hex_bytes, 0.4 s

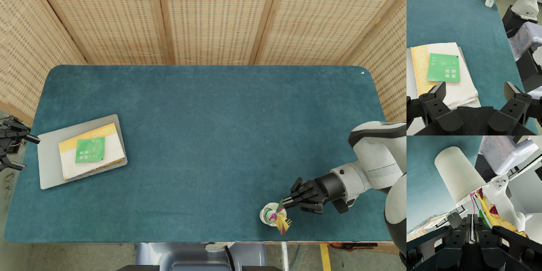R 255 730 78, -92 24 -32, 14 -54 -83, 3. L -510 684 214, 75 63 -20, -2 -27 -96, 85. Camera 851, 1 93 37, 100 -1 0

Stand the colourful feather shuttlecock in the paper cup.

7FD7FE800800800800CA4800800800800800800002
